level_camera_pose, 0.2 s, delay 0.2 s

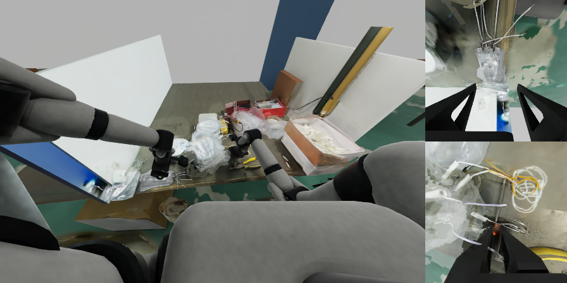R 119 596 445, -25 94 24, 92 15 36, 15. L -248 499 296, -34 94 -4, 10 0 -99, 79. Base. Camera 629, -1 72 70, 100 1 0
R530649361475594524592515536015 L438625324466594496510500401079 B500500500

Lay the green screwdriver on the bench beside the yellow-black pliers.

R530648358474594523592516537000 L438625324466594496510500401080
